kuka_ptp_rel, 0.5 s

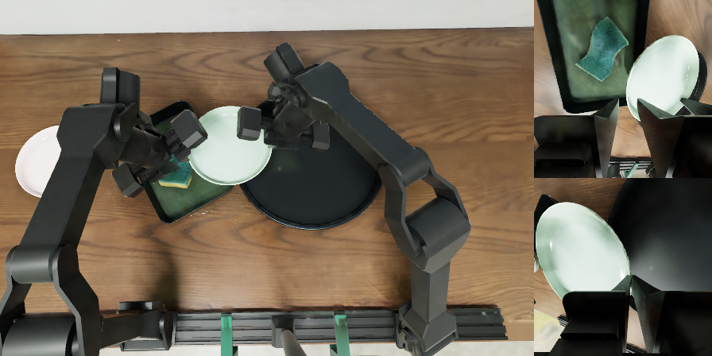R joints 31 124 106 -61 -17 33, 371 28 109, 1 35 -94, -1 -94 -35, 1. L joints 2 90 71 -61 17 -33, 313 209 150, 19 -29 -94, 51 -79 35, 24. Camera 63 34 781, 33 1 -95, 0 -100 0

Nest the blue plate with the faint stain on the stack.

R: PTP_REL {A1 -0.06, A2 0.00, A3 0.09, A4 -0.06, A5 -0.06, A6 0.00}
R: GRIP(0.0)
L: PTP_REL {A1 -2.37, A2 1.70, A3 -5.22, A4 7.89, A5 -0.98, A6 -2.50}
L: GRIP(25.0)
